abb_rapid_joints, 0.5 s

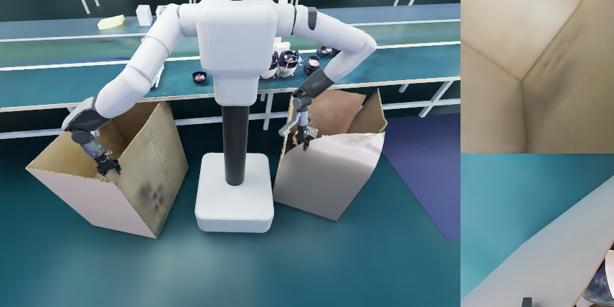R joints 23 69 -107 -102 -24 25 42, -22 -371 -157, -33 -19 -92, 82 44 -38, 26. L joints 72 18 -51 -65 -10 25 -58, -281 545 -73, -4 -13 -99, 48 -87 10, 29. Camera -863 -5 748, 66 3 -75, 3 -100 -1
T_ROB_R: MoveAbsJ [22.8,69.0,-107.0,-101.9,-24.0,25.3,41.5], vmax, fine, tool0;
T_ROB_R: g_MoveTo 25.6;
T_ROB_L: MoveAbsJ [72.1,18.1,-51.0,-64.8,-10.2,25.2,-57.9], vmax, fine, tool0;
T_ROB_L: g_MoveTo 28.9;

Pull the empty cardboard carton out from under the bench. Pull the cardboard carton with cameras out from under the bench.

T_ROB_R: MoveAbsJ [19.3,69.1,-109.6,-103.4,-26.3,28.0,38.9], vmax, fine, tool0;
T_ROB_R: g_MoveTo 14.3;
T_ROB_L: MoveAbsJ [71.8,14.8,-53.0,-64.8,-8.2,24.2,-58.9], vmax, fine, tool0;
T_ROB_L: g_MoveTo 16.2;
